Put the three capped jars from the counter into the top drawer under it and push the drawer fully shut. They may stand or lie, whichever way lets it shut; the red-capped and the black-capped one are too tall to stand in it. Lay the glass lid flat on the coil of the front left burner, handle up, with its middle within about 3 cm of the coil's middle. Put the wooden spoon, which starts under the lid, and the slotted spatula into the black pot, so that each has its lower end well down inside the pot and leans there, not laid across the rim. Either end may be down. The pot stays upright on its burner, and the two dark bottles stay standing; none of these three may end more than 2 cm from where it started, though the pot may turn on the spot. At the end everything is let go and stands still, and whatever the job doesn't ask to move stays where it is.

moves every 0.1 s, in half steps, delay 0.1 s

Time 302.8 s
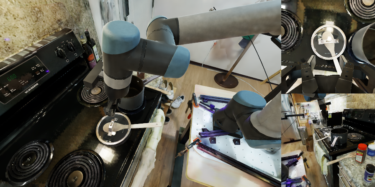C550 R478604319481598506525499597052

R483552505503428489500
R481560510502418487500
R479566510503410486500
R479564510504410487500
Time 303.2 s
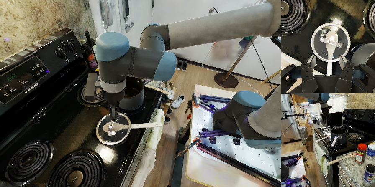C550 R475616320488599499474498596052

R477564508504410487500
R479562510503410486500
R477564511503410486500
R477562511503410486500
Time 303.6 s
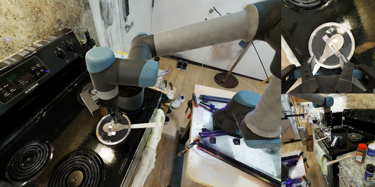C550 R471626321497600497430500572052

R479556510503420489500
R483548508502430490500
R489532505502452493500
R491522506501468496500
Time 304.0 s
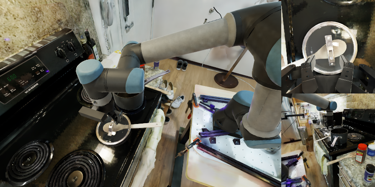C550 R468636322505600499405505531052

R494508503501488499500
R496502501
hold
hold
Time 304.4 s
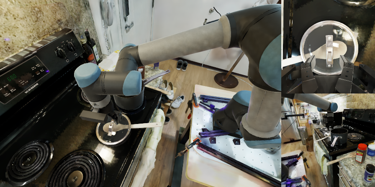C550 R468638323507600500403506521052

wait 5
R497508503500496500500
R496516507500494500500
R497530506500494500500
R500538506
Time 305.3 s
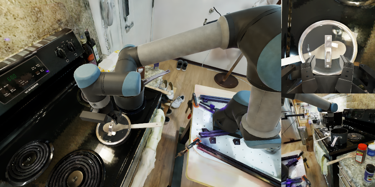C550 R467639323506600501402506519052

R503538503
R503534503
R503520503500498500460
R501510501500498500460
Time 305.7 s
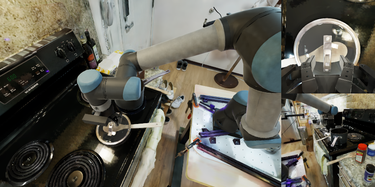C550 R467645323506600501402506518051

R501502501500498500460
R501500501500500500466
R501500501500500500482
R501500501500500500484
